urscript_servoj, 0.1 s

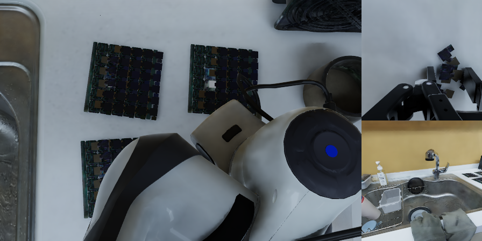R joints -35 24 0 -111 1 135 -120, 507 -361 14, -1 0 -100, -99 12 1, 36. Camera 453 -208 699, 23 -13 -97, -3 -99 12
servoj([-0.6082, 0.4264, -0.0062, -1.9325, 0.0137, 2.3580, -2.0872])
rq_move(150)

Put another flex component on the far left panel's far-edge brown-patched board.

servoj([-0.6099, 0.4215, -0.0045, -1.9367, 0.0185, 2.3546, -2.0884])
rq_move(162)
